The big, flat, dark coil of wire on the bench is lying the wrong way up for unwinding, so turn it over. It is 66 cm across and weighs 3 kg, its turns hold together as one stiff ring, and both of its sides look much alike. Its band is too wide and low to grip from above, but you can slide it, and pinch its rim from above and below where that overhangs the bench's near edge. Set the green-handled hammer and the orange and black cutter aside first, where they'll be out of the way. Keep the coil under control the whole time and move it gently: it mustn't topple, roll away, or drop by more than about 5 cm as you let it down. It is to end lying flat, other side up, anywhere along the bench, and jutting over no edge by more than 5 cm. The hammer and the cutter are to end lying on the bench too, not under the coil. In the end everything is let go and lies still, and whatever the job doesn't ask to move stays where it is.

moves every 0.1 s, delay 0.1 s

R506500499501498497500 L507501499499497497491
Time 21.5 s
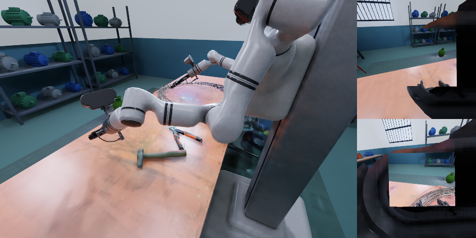C530 R492591517420558512517503598062e591548465 L424592374438558553566501575062e529550331

R512499498502496494500 L514502499499495494491
R521499499504494489500 L526505499498492490494
R528500498505492486500 L534506497497489487500e516506502
R531499498505491485500e512489523 L537506499497489487500e513504500
R531499498505492485500e510488523 L535507493496488487500
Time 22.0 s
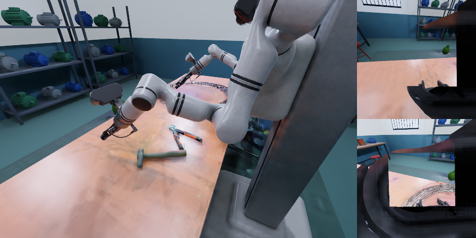C530 R504590513433574506502494600062e594544472 L439593372443573539548491587053e533551334

R531498500505491485500 L535506494496488486500
R530498499505491485500 L536505499497489486500
R528496499505491485500 L535503500497489487500e497499500
R528497497505491485500 L535504499497488486500e494498495
R528496498506491486500 L533504492496488487500
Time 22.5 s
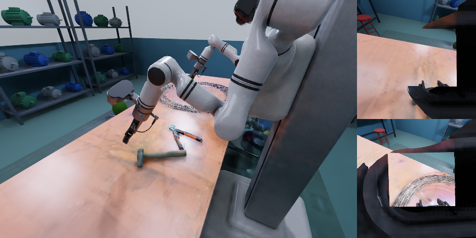C530 R518590511453588503485488598062e595539480 L456596371456587524526486596053e534552337

R528496498505491486500 L533503495497489487500
R526497498505492487500 L532502500498490488500
R521497499504493489500 L526501499498491490500e490497497
R517498499503495491500 L521501500498493492500e489496491
R509498500502497495500 L509500496498497496500
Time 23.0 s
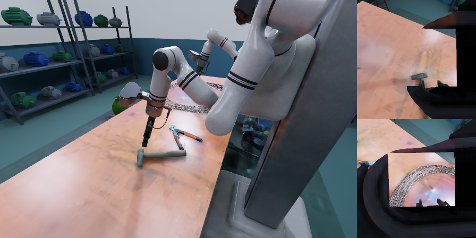C530 R530589510473596505469486594062e594534485 L471598369472595513505487599053e531551339

R507498500502497496500 L507500498499498497500
R509498500502497495500 L510501500500496496500
R508498500502498496500 L510501500499496496500e492496490
R506498500501498497500 L509500500499497497500e489495485
R506499500501498497500 L506500496499498497500
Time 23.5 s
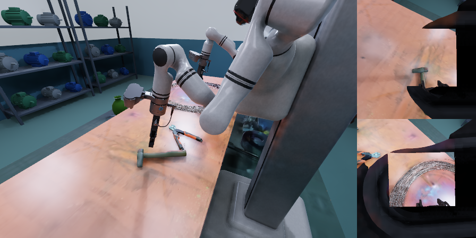C530 R534589509480598506464486592062e594533487 L476598369477597511498488599053e528550337

R506499500501498497500 L506500496499498497500
R506499499501498497500 L507500499499498497500
R506498500501498497500 L507501500500497497500e492496490
R503499500e502494505 L504501500e493496488
Re502495504 L499500497
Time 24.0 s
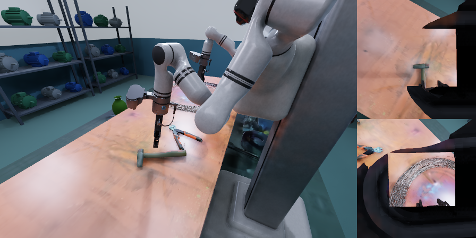C530 R537588508484599507460487591062e593532488 L479598369482598510494489599053e525549334

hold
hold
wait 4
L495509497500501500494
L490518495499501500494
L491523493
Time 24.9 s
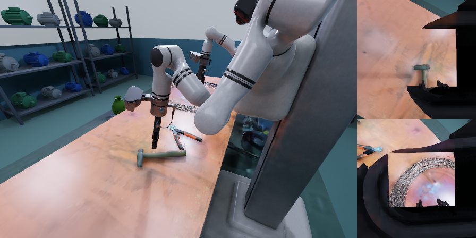C530 R537588509484598507460487591062e594531488 L477602368482598509494490599048e525548331

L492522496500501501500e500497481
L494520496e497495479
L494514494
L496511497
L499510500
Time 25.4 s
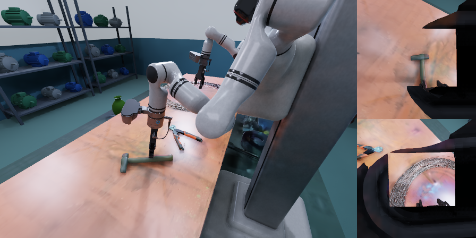C530 R537588509484598507460487591062e594531488 L474611366481598509495490599048e526547326

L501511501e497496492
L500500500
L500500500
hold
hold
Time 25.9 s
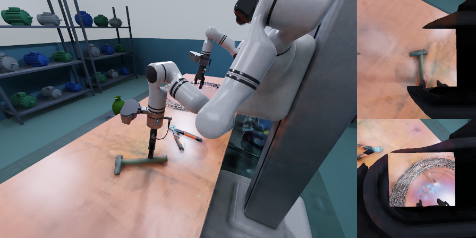C530 R537588509484598507460487591062e594531488 L474610366481598509495490599048e525547325

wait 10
L496495498
L491490496
L478491490499499501500
L470495486499497500500
L476496490
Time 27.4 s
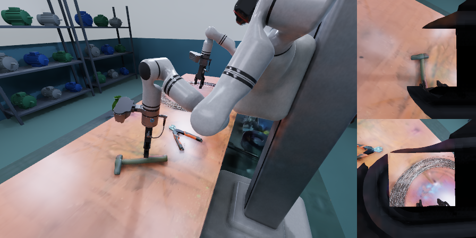C530 R537588509484598507460487591062e594531488 L467607362482598509493490599048e521545325

L476498491500498501500
L473501490
L475500489500498501500
L485507495
L492513498
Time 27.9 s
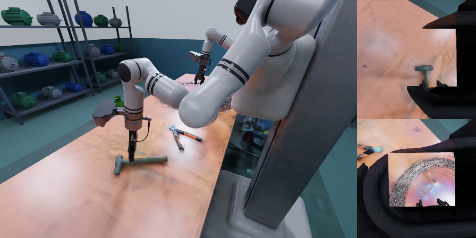C530 R537588509484598507460487591062e594531488 L456609358480598509491489599048e515541325

L495514499
L496509499
L498507499
L498508500
L499509500
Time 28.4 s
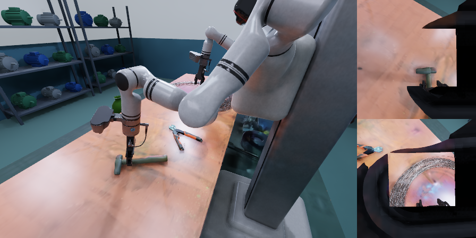C530 R537588509484598507460487591062e594531488 L455613358480598509490489599048e515541325

L499507500
L499507500
L499507500
L500506500
L500503500
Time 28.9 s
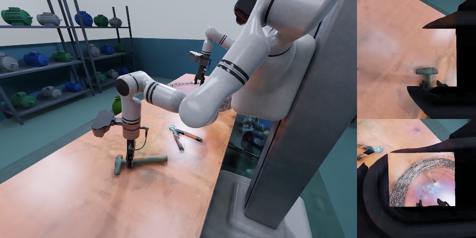C530 R537588509484598507460487591062e594531488 L454616359480598509490489599048e515541326

L500502499
L500501498499499500460
L500501499499499500460
L500501499499500500467
L500501500500501500481
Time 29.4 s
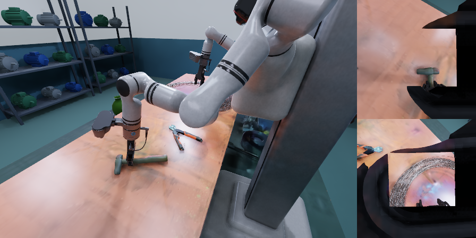C530 R537588509484598507460487591062e594531488 L454617358480598508490490599020e516542326

L500501500500500500481
L500500500500500500481
hold
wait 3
L500491499
L500482498
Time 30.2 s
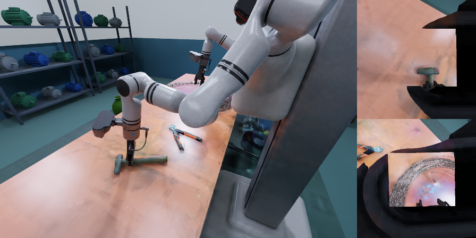C530 R537588509484598507460487591062e594531488 L455616358481598508491490599020e515541325

L496468492
L494458487500498501490
L492468476500496501490
L491482468500496501490
L494490466499496501490
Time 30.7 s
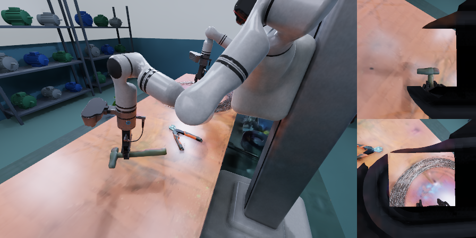C530 R537588509484598507460487591062e594531488 L454602350481598508487490599020e513537320

L493493466499495501490
L493496465500495501490
L493498462500495501490
L493499462500495501490
L492498463500495501490
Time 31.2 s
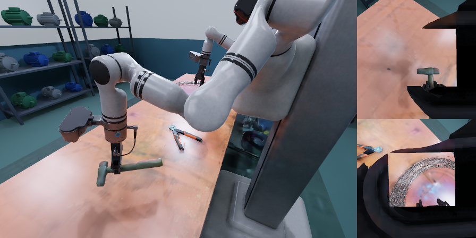C530 R537588509484598507460487591062e594531488 L451602330481598506480490597020e515535311

L492497463500495501490
L493497463500495501490
L492497463500494501490
L492497463500494501490
L492499463499495501490
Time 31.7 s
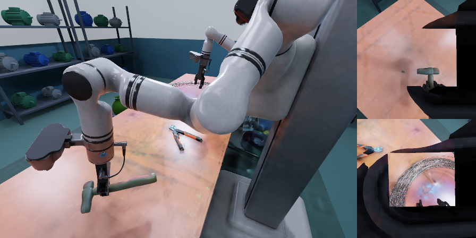C530 R537588509484598507460487591062e594531488 L449602314480598505472490596020e516531305

L492501463499495501490
L493501468500496501490
L494508475500497501490
L494514482
L495514487
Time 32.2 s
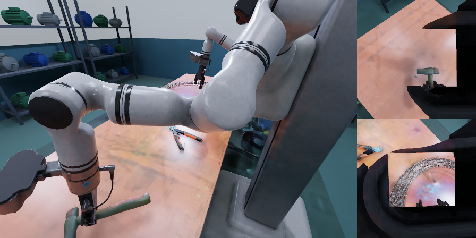C530 R537588509484598507460487591062e594531488 L447608298481598503467491594020e515528302

L494505494
L495505497
L495508498
L497508498
L496506499
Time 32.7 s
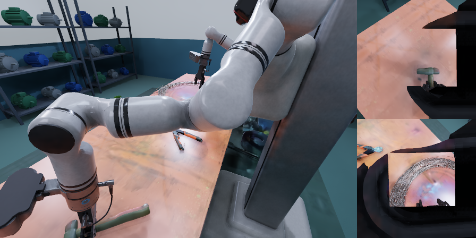C530 R537588509484598507460487591062e594531488 L447613297481598503467490594020e514528303

L496505499
L497503500
L497503500
L497505500
L497505500
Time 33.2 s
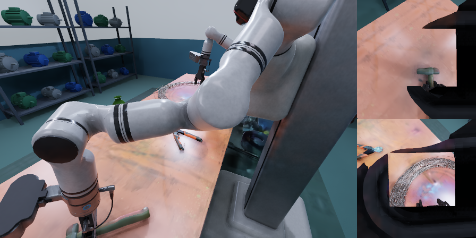C530 R537588509484598507460487591062e594531488 L446616296480598503467490594020e514529304

L497501501
L497499501
L498498500
L498498500
L498499500
L498499500
L498498500
L498499500
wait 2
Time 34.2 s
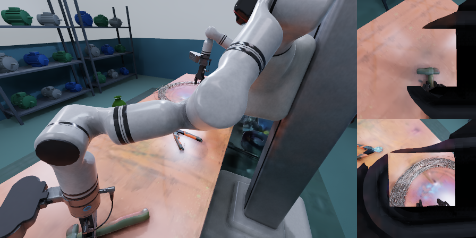C530 R537588509484598507460487591062e594531488 L446617296480598503467490594020e514529304

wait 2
L500499500500499501526
L500499500500499501526
L503502500500500499520
L504503500
hold
